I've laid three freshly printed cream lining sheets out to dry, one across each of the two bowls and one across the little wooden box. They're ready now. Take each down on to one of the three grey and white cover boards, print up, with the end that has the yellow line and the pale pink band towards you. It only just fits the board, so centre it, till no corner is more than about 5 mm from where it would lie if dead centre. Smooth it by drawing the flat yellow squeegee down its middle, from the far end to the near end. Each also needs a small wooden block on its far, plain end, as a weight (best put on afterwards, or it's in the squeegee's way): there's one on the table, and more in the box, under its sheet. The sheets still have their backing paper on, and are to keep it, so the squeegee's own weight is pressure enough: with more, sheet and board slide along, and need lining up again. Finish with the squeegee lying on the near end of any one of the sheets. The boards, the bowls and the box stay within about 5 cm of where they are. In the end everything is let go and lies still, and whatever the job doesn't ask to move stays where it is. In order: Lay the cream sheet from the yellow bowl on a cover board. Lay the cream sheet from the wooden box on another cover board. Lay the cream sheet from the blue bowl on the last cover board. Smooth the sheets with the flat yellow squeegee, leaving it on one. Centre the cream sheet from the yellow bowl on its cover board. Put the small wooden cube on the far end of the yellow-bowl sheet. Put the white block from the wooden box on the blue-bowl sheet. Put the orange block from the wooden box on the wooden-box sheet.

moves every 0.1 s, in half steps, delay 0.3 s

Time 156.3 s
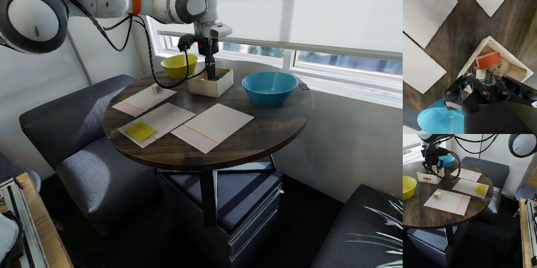C536 R497586452500600495496505600040e409509373

R506500502502494501500
R503500502
hold
hold
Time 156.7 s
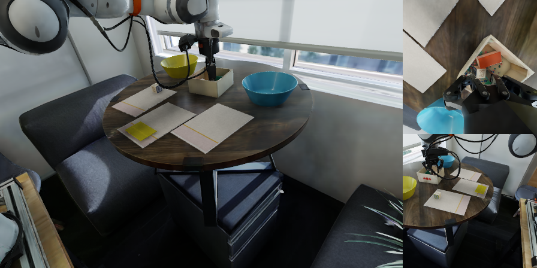C536 R498586452500600496494504600040e410509373

hold
hold
R500498497498500499460
R501500498498500499460
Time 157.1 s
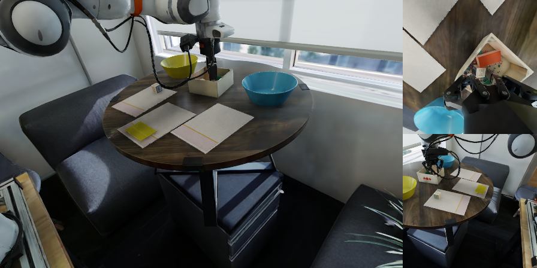C536 R498587452499600497493503600040e410510373

R501500498498500499463
R501500498498500499468
R500500500500500500468
R500500500500502500468
